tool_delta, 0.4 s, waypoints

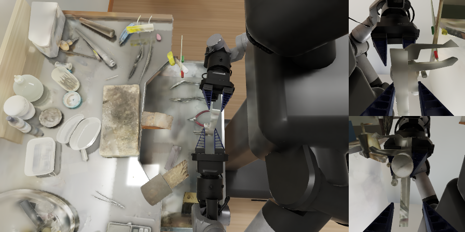R 143 785 302, -17 -13 -98, 98 -1 -17, 42. L 120 797 226, 2 -17 98, -100 7 3, 34. Camera 780, 0 94 33, 100 0 0

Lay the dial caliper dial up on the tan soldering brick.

R476492543497476508500 L499501499500500501466
